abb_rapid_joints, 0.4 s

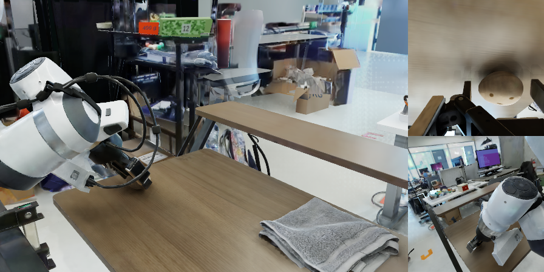R joints 58 65 -35 -115 -19 208 59, 599 282 20, 58 11 -81, -18 98 0, 72. Camera 252 -398 395, 59 73 -34, 78 -62 0
MoveAbsJ [58.1,65.1,-35.2,-115.3,-18.6,207.7,58.8], vmax, fine, tool0;
g_MoveTo 72.4;

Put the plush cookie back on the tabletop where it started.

MoveAbsJ [59.9,61.7,-36.2,-119.6,-19.0,207.7,58.2], vmax, fine, tool0;
g_MoveTo 88.8;
